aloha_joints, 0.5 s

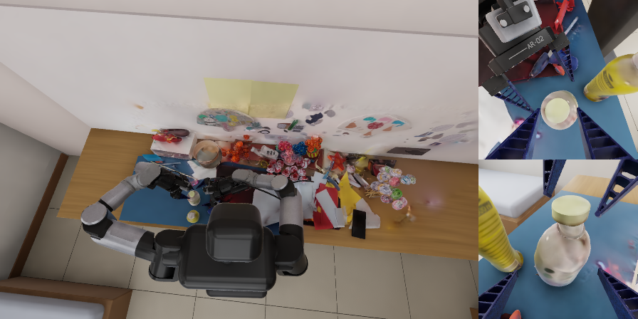R joints -78 -23 100 -72 3 -30 -30, 262 200 63, -28 88 -38, 95 32 4, 103. L joints -46 90 -52 -107 -55 -68 -1, 264 234 146, -23 -55 -80, -95 31 5, 50. Camera 66 -43 1244, 34 2 -94, 2 -100 -1
[-0.802, 1.578, -0.912, -1.862, -0.969, -1.194, -0.023, 0.48, -1.356, -0.398, 1.744, -1.262, 0.057, -0.518, -0.518, 1.00]

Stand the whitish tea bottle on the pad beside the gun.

[-0.843, 1.635, -0.867, -1.827, -0.897, -1.288, -0.001, 0.48, -1.407, -0.526, 1.744, -1.391, 0.051, -0.521, -0.497, 1.00]
